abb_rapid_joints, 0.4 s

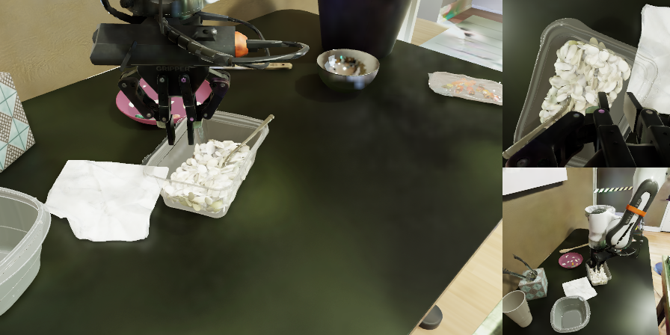R joints -2 19 10 -138 -8 158 53, 496 73 110, 3 0 -100, 64 77 2, 22. Camera 67 311 435, 60 -50 -62, -65 -76 -1
MoveAbsJ [-2.3,18.6,9.6,-138.2,-8.2,157.8,53.5], vmax, fine, tool0;
g_MoveTo 22.4;

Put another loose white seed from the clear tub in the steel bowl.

MoveAbsJ [-0.9,20.5,9.5,-136.1,-7.7,155.6,56.5], vmax, fine, tool0;
g_MoveTo 23.3;
